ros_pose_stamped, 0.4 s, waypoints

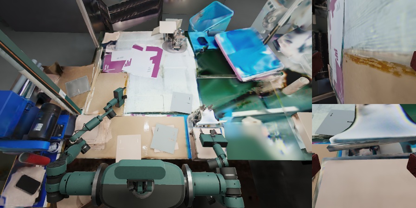R 322 -420 203, 79 0 -61, -1 -100 -2, 86. L 719 224 52, 79 -34 -50, -53 1 -85, 86. Camera 18 -36 1186, 46 -2 -89, 1 -100 2
right_pose: {position: {x: 0.3216, y: -0.4204, z: 0.2028}, orientation: {x: -0.897, y: 0.009, z: -0.442, w: 0.005}}
right_gripper: {position: 0.0860}
left_pose: {position: {x: 0.7185, y: 0.2243, z: 0.0524}, orientation: {x: -0.547, y: 0.674, z: -0.442, w: 0.229}}
left_gripper: {position: 0.0860}

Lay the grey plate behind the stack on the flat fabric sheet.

right_pose: {position: {x: 0.3219, y: -0.4200, z: 0.2032}, orientation: {x: -0.896, y: 0.008, z: -0.443, w: 0.005}}
left_pose: {position: {x: 0.7188, y: 0.2234, z: 0.0461}, orientation: {x: -0.550, y: 0.671, z: -0.441, w: 0.229}}
left_gripper: {position: 0.0859}
